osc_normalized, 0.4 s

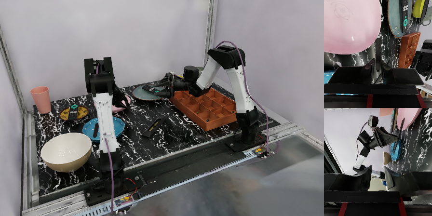R 378 -37 158, 36 93 -1, -1 0 -100, 40. L 456 101 72, 42 -60 -68, -8 -77 63, 16. Camera -633 421 705, 78 -37 -51, -44 -90 0

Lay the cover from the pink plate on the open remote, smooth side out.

[0.000, 0.000, 0.000, 0.000, 0.000, 0.000, 0.05, -0.241, -0.100, 0.027, -0.381, 0.095, 0.102, 0.99]
